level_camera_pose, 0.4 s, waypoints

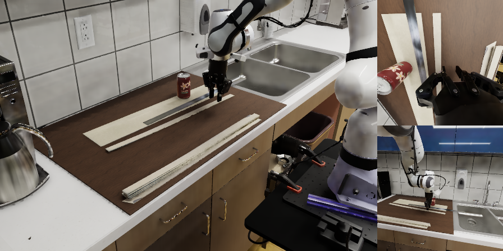R 107 631 1333, -3 100 0, 70 3 -71, 38. Camera 881, 0 50 87, 100 0 0
R527658583497600500570503429038

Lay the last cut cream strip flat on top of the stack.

R525663592500600500570500429039
